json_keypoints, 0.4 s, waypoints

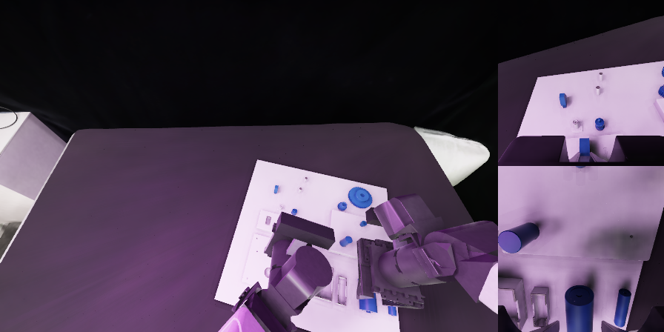R 199 -201 44, -1 1 -100, -26 -97 0, 48. L 353 -41 40, 88 -25 -40, -33 -93 -14, 9. Camera 208 49 547, 54 -3 -84, -5 -100 0
{"right": {"points": [200.1, -201.8, 163.7, 207.9, -168.2, 43.8, 190.0, -234.1, 43.6]}, "left": {"points": [246.9, -10.5, 88.4, 347.7, -54.2, 38.1, 357.4, -27.0, 42.3]}}

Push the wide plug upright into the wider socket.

{"right": {"points": [204.2, -202.4, 158.1, 213.2, -169.3, 38.2, 195.4, -234.8, 38.0]}, "left": {"points": [245.5, -12.4, 81.3, 347.8, -51.6, 31.3, 354.4, -32.9, 34.2]}}
